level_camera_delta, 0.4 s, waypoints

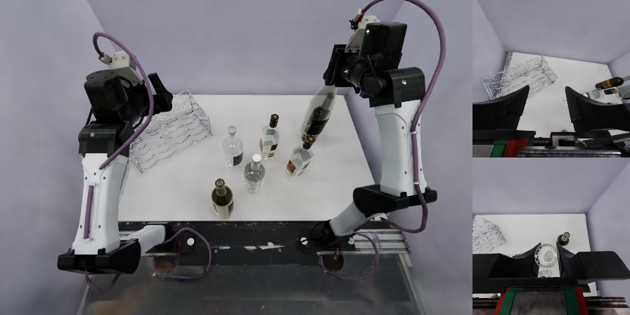R 289 414 525, -3 42 91, 100 1 3, 34. L -239 448 465, 9 28 95, 98 -21 -3, 84. Camera 853, 0 87 50, 100 0 0

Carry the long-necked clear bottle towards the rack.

R467467538514503503466 L500500500
